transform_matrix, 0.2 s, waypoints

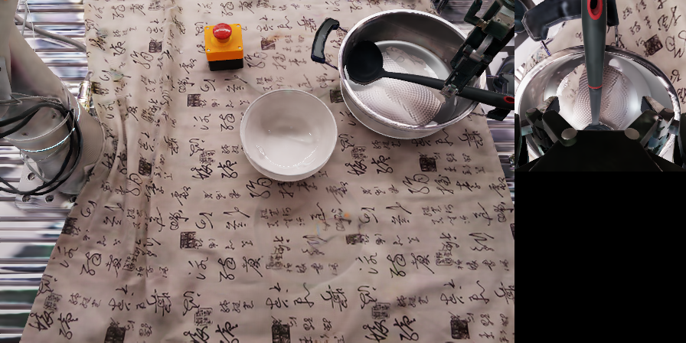R 714 107 128, 0 1 -100, -58 -82 -1, 95. Camera 362 -315 723, -1 37 -93, 100 1 -1
matrix: 0.817 -0.577 -0.001 0.714 -0.577 -0.817 0.007 0.107 -0.005 -0.005 -1.000 0.128; gripper: 0.095

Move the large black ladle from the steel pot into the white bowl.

matrix: 0.807 -0.591 -0.001 0.726 -0.591 -0.807 0.001 0.113 -0.001 -0.001 -1.000 0.119
